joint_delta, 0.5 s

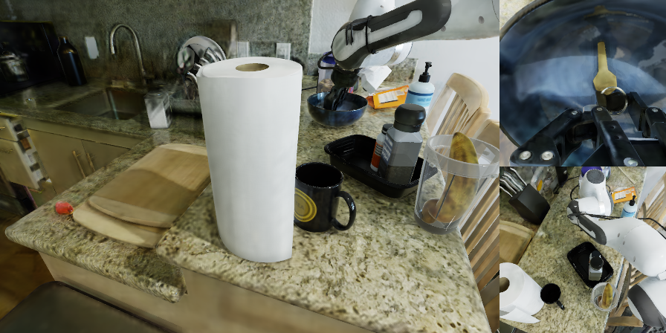R joints -1 47 -15 -69 15 132 -35, 818 -164 29, 31 -7 -95, -24 96 -15, 29. Camera 270 566 373, 68 -51 -53, -60 -80 -2

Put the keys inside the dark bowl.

R503489499487499500500471
